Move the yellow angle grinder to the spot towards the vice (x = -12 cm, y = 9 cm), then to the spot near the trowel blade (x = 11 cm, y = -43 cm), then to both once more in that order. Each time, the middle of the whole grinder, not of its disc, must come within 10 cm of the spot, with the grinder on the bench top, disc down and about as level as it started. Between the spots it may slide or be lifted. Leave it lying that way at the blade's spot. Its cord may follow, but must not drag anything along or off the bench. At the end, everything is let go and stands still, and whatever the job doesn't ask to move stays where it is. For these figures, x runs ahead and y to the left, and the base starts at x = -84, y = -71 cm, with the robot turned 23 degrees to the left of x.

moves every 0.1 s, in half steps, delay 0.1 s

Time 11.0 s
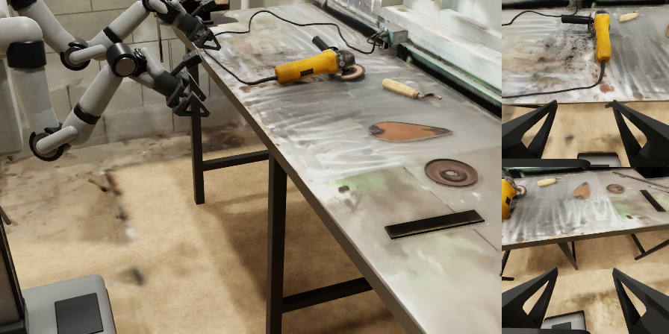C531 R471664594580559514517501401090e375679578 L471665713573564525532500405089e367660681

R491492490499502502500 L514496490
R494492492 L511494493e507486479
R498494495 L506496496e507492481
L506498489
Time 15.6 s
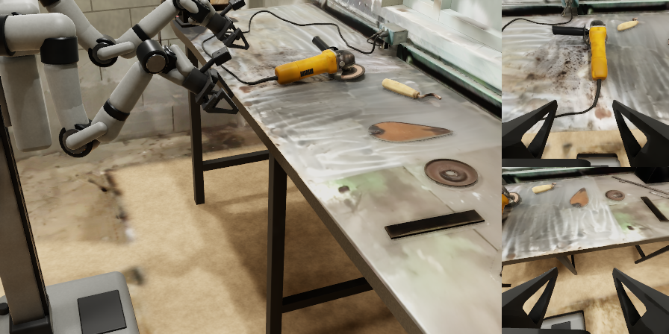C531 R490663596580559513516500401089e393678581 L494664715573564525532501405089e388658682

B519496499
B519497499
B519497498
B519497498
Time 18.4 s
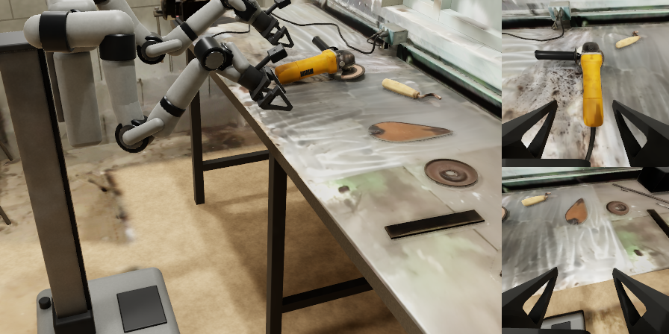C531 R524663600580559512514500401089e427678586 L529664719573564524530501405089e423658688

B519496499
B519496499
B519497499
B519497499
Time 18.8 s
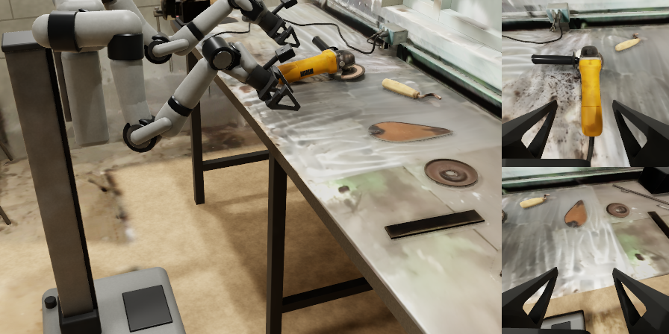C531 R528663601580559512514500401089e431678587 L534664720573564524530501405089e428658688

B520497499
B520497498
B520496498
B519496499
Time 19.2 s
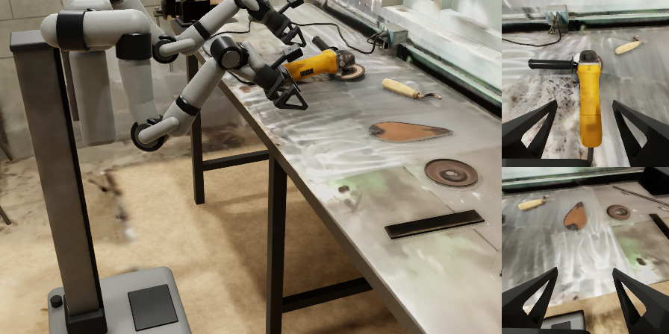C531 R533663602580559511514500401089e436678588 L539664720573564524530501405089e433658689

B519496499
B519496499
B519497499
B519497499
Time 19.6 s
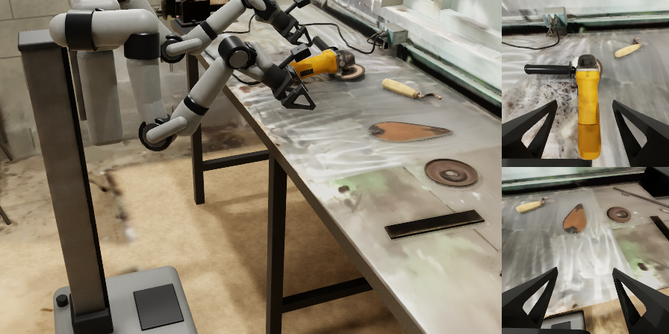C531 R538663602580559511514500401089e441678589 L545664721573564523530501405089e438658690

B519497498
B519497498
B519496499
B519496499
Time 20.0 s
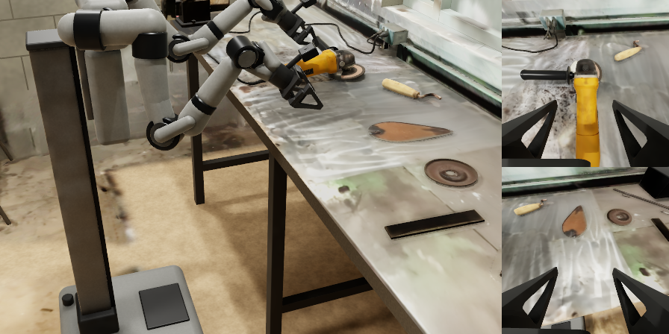C531 R543663603580559511513500401089e446678590 L550664721573564523529501404089e443658691

B515497499
B510498499
B505499499
hold
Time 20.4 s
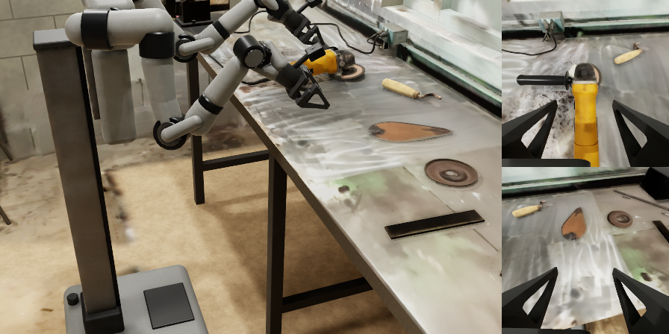C531 R547663603580559511513500401089e449678590 L554664722573564523529501404089e447658691

hold
hold
L502538501494500511500
L505576504491498520500
L510598503490496524500
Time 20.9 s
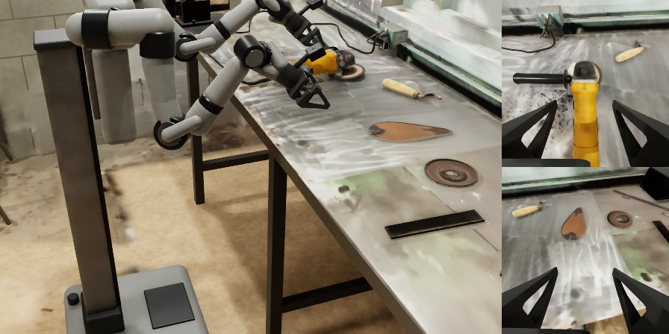C531 R547662603580559511513500401089e450678590 L554669722570568522530500404089e448657691

L512592502493496523500
L513560500498498512500
L510532501
L505510504
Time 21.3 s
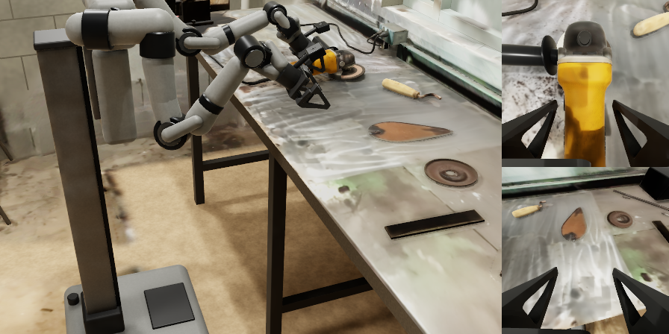C531 R547662603580559511513500401089e450678590 L556687722561577519531499405089e451654690

L501506503e501498490
Le503498490
L501498496
L501498496
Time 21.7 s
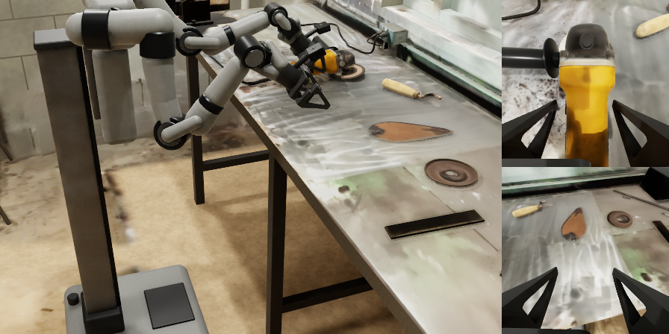C531 R547662603580559511513500401089e450678590 L556688723561577521532500405089e451653689

hold
L499496502
hold
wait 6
L500498500500500500479
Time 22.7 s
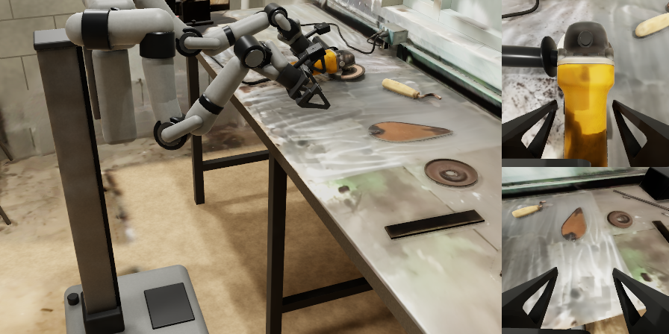C531 R547662603580559511513500401089e450678590 L556688723561577520532500405089e451654689

L500498500500500500479
L500498500500500500489
hold
hold
